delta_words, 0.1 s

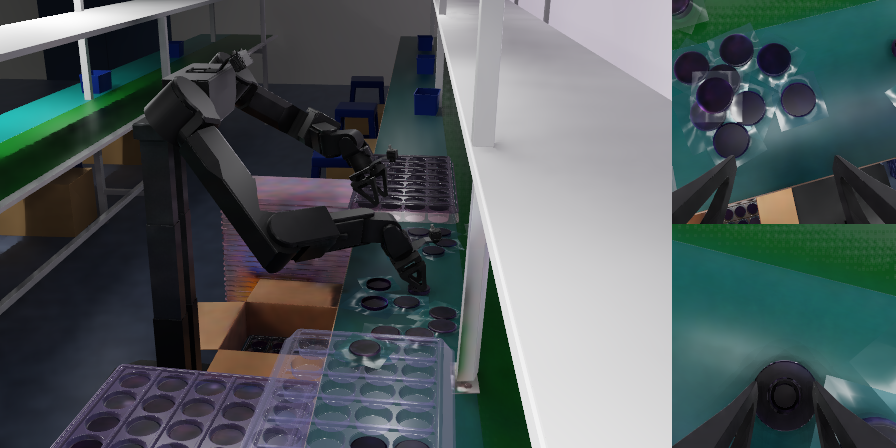R 205 774 1704, 49 86 9, 16 1 -99, 43. L 119 646 1986, 47 86 -18, -36 0 -93, 75. Camera 799, 0 34 94, 100 0 0

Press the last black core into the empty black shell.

R left 1 down 3 tipaway 0 close 1 L right 0 open 1
